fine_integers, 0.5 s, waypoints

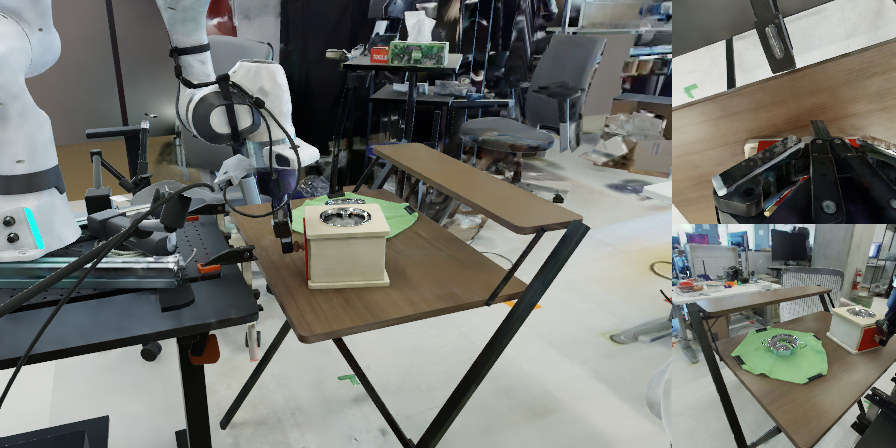R 436 -104 54, 10 -3 -99, 26 97 0, 0. Camera 213 -1038 486, 30 88 -37, 95 -32 0
43587,-10412,5443,3978,30113,-218,0

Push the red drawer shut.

44175,-10510,5518,3861,30155,-193,1
